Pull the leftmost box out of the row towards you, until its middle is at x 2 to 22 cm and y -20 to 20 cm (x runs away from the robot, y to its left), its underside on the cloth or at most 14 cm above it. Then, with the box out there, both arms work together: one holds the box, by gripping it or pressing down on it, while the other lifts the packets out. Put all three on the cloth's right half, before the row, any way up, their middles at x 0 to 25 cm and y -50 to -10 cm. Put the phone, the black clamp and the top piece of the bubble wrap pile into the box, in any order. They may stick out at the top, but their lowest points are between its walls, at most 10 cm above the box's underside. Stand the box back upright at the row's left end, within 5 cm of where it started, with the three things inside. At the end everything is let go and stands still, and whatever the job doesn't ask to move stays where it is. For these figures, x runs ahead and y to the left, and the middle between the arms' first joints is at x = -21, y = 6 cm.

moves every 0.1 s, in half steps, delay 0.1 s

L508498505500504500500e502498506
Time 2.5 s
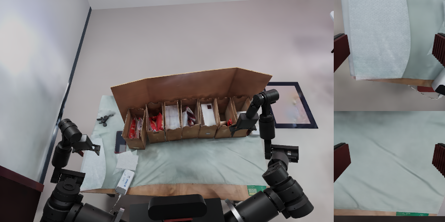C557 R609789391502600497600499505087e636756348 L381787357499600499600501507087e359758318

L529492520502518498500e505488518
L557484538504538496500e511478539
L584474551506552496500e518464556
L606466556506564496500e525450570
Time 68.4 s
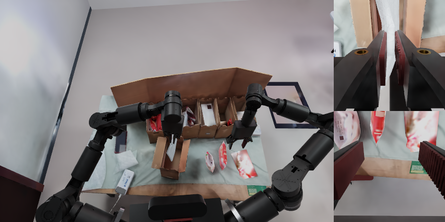C557 R591761359504599490600496508063e664679351 L503736356500600499598500481009e431675349

hold
L503526508502498500492e500514504
L512598527502496500492e497552514
L517682537502496502492e494598522
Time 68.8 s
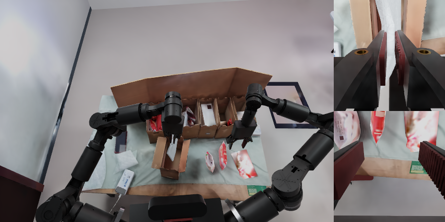C557 R591761359504599490600496508063e664679351 L505743359500600501598500482009e430681350

L512740527e488628521
L504756498498502502492e483638513
L496724476496504500492e480622504
L494648469e484582499
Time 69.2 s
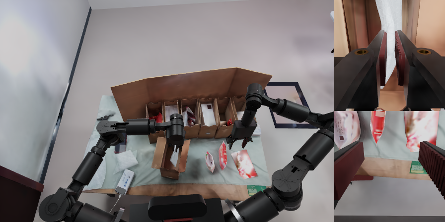C557 R591761359504599490600496508063e664679351 L506791361499600501598501482009e429701353

L495564484e492536499
L500512496
hold
hold
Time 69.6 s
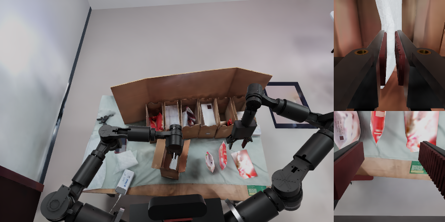C557 R591761359504599490600496508063e664679351 L506799359499600500598501482009e427709353

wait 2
L490508505e488506503
L471520518e469512508
L466522520e465514507
L479514512e480508504
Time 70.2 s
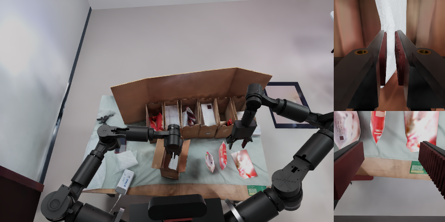C557 R591761359504599490600496508063e664679351 L503801361500600500598500482009e425710353

L494504504
hold
hold
hold
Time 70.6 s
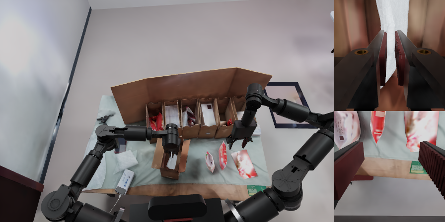C557 R591761359504599490600496508063e664679351 L502801361500600500598500482009e423710354

L500500500500502500540
L500498500500502500540
L502466500500500500540
L506436498500500500540
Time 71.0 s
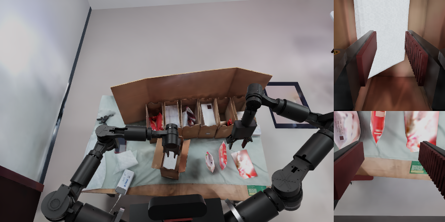C557 R591761359504599490600496508063e664679351 L502800361499600500598501481047e423708354

L508408501500500498539
L504396500500500500528
L481400509506498498513
L461408517510496499500
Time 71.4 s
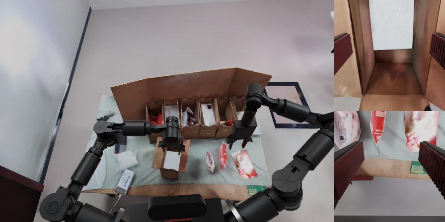C557 R591761359504599490600496508063e664679351 L501780362500600501598500482085e421700355

L436420527514494497500
L425432532518492497500
L419436534518492497500
L419436534518492497500
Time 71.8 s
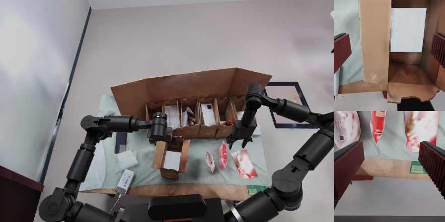C557 R591761359504599490600496508063e664679351 L487766367501599512599501488085e409693357

L419436534518492497500
L421438532518492497500
L442454524514494499500
L463470515508498499500
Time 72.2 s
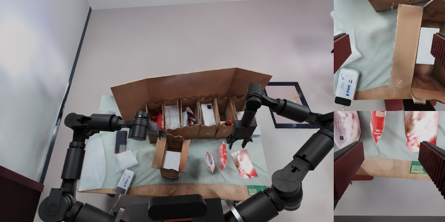C557 R591761359504599490600496508063e664679351 L474756372501597523600500493085e397688357

L483486507
L494496504
hold
hold
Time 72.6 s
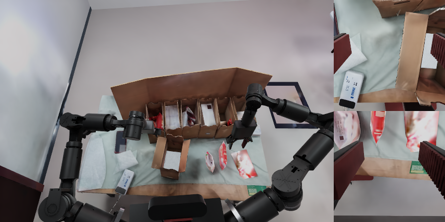C557 R591761359504599490600496508063e664679351 L470753374502597525600500494085e391688357

L491512511502498500500e490506499
L469544542504492496500e454526497
L432586575507488492500e407550487
L389624592509484493500e368566472
L349648587508484497500e349568450
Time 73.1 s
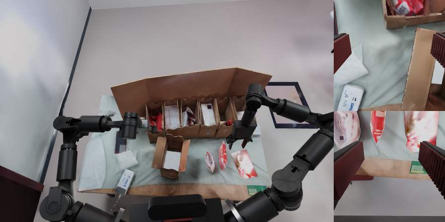C557 R591761359504599490600496508063e664679351 L459767387505595531600495501085e376695353

L321656563510488503500e345558428
L311648530508492507500e354540415
L326628497505498510500e376520412
L359596479503502510500e409504425
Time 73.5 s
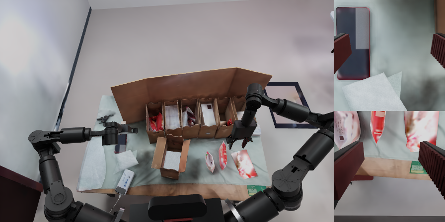C557 R591761359504599490600496508063e664679351 L425796396500593537600497506085e350704341

L411558477500504506500e444498450
L461524489e476498478
L490506497
hold
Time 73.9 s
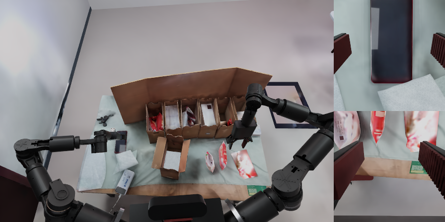C557 R591761359504599490600496508063e664679351 L413804393498593537600500504085e341704332

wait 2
L500502502e502504500
L498510504504500502500e502512500
L496520506508502505500e502524500
L494530506508504507500e502534496
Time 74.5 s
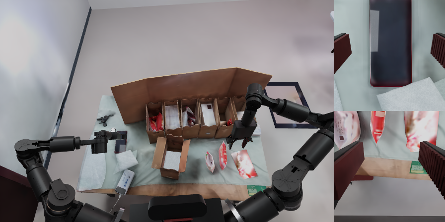C557 R591761359504599490600496508063e664679351 L413805394498592539600501504085e341706332

L494538504510502505500e503546492
L498542504514504505500e501554488
L500546498514504505500e501562482
L502546494514504503500e500568476
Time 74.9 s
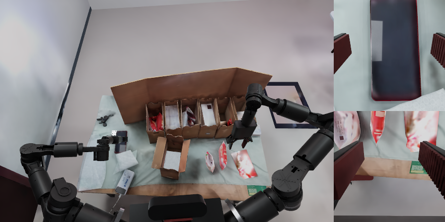C557 R591761359504599490600496508063e664679351 L412813396495587549600505501085e341717330

L505542490516502501500e498570468
L503538486516500499500e497570462
L505534480516502499500e495568456
L506530478516500497500e496564452
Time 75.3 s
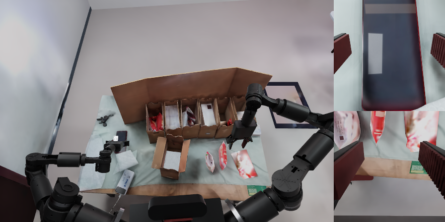C557 R591761359504599490600496508063e664679351 L413818395496581558600505501085e341728324

L504524476516498497500e496560450
L502516474514498497500e496552450
L500510476512496497500e496542452
L498508480510496497500e497534458
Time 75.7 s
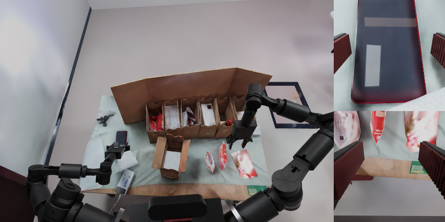C557 R591761359504599490600496508063e664679351 L414822391497573568600502503085e340740314

L497506482506498496500e497524466
L497504488e498514478
L496502496e501506492
hold
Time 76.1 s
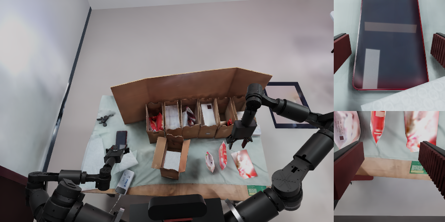C557 R591761359504599490600496508063e664679351 L413822388497571570600501504085e339743308

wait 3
L500502500502498500500
L500504500
L500504500
L498504500
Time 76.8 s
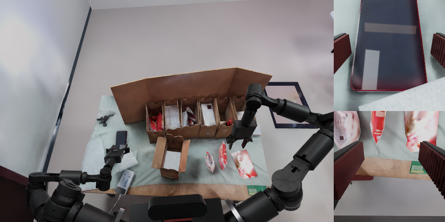C557 R591761359504599490600496508063e664679351 L414822389496570571600500505085e339744308

L500504500e503518482
L500506500e506522478
L500508498
L500506498
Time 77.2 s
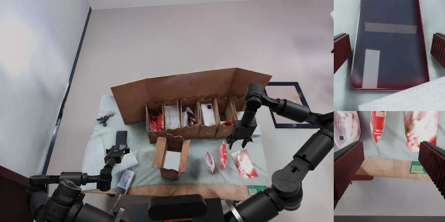C557 R591761359504599490600496508063e664679351 L414824388496571571600500505085e340747305

L500504500
L500504500
L500504500e505516484
L500504500e505518482
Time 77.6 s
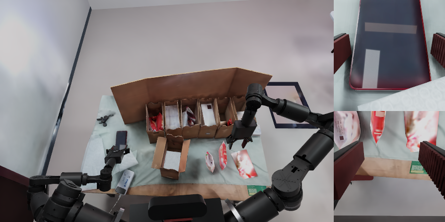C557 R591761359504599490600496508063e664679351 L414824389496570571600501505085e340747304

L500508498
L500506500
L500500500
L500500500
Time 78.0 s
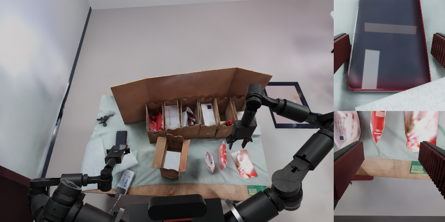C557 R591761359504599490600496508063e664679351 L414825389496570571600500505085e340749303

hold
hold
L500498500
L500494500
L500496500
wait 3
L500498500500500500491
L500500500500500500491
L500500500500500500482
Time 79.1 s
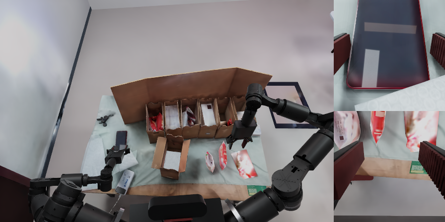C557 R591761359504599490600496508063e664679351 L414824389497570571600500505078e340749303

L500500500500500500482
L500500500500500500491
L500500500500500500491
L500500506500500500491
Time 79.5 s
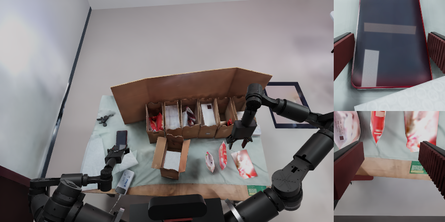C557 R591761359504599490600496508063e664679351 L414824389497570571600500505077e340749303

L499500510
L497498514
L497498518
L499462514490500499490
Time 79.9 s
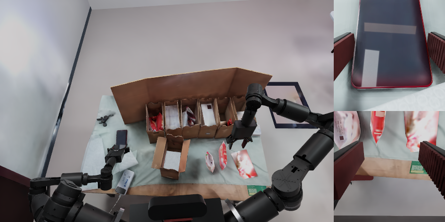C557 R591761359504599490600496508063e664679351 L414824391497570571600500505077e341748305

L499426508482500499490e498484526
L506430506474500498490e509486539
L510452505468498496490
L512462507464498495490
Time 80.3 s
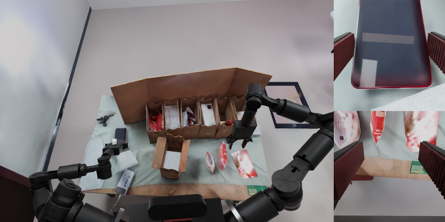C557 R591761359504599490600496508063e664679351 L413815391496581558600502504077e341745310

L511462509464498495490
L516458505466502497490
L520454502466506499490
L525446494470514500490e545480562
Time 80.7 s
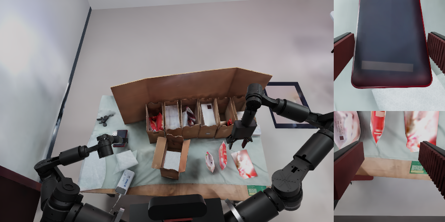C557 R591761359504599490600496508063e664679351 L416808389498595531600502501077e349740325

L531438486472520500490e546478558
L534436478476524500490
L536432477482530503490
L536432473488534503490
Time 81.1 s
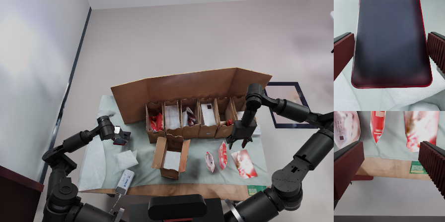C557 R591761359504599490600496508063e664679351 L421795385500599513598502482077e357735336

L536432471492534501490
L534434469494534502490
L534436469496536502490
L536436469496538502490
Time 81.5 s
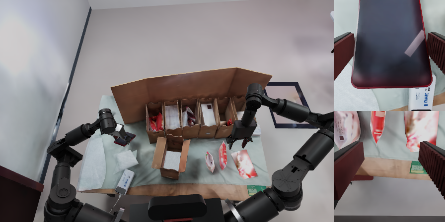C557 R591761359504599490600496508063e664679351 L428783378501600507590502457077e363729343

L534436469496536502490
L538436469496536502490
L540436469498538502490
L544436471498538502490
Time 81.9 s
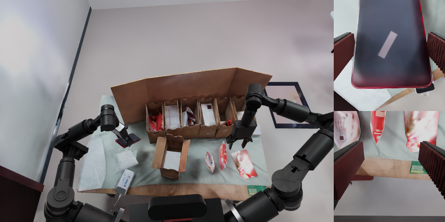C557 R591761359504599490600496508063e664679351 L434772372501600504577502437077e370723349

L544436473498536502490
L550436478498536502490
L554436480498538500490
L561436483498538500490
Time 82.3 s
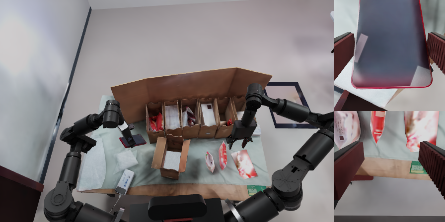C557 R591761359504599490600496508063e664679351 L445757366500600501554500416077e384714355

L565436485498536502490
L573436491500536502490
L577436494500538500490
L583438496500538500490
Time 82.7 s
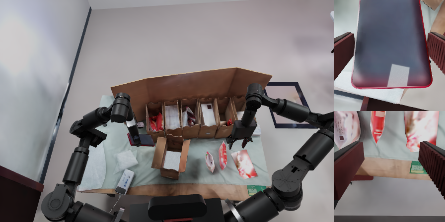C557 R591761359504599490600496508063e664679351 L459745364500600499529499404077e399704358

L588438501500536500490
L590436501502536500490
L590436501502536500490
L590436501500534500490
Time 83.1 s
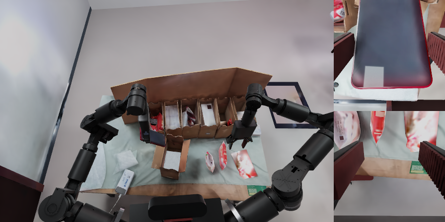C557 R591761359504599490600496508063e664679351 L476732364499600499501499400077e416691356

L590438501500534500490
L566452501502524498490
L546468499502514498490
L522484500500508500490
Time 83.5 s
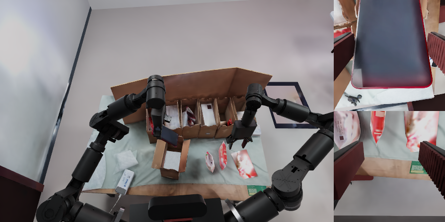C557 R591761359504599490600496508063e664679351 L490723364500600499482499402077e429681352

L506494500
hold
hold
hold
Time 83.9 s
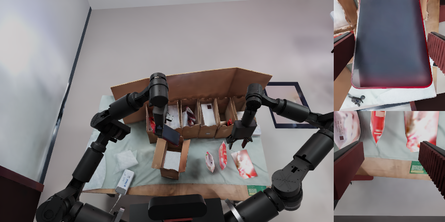C557 R591761359504599490600496508063e664679351 L491722364500600499481499402077e431681351

L506528506504498504490e504512500
L518596523513492513490e516544501
L529672534521492520490e526580500
L530716526524498524490e530600496
L521706508520504522490e529596490
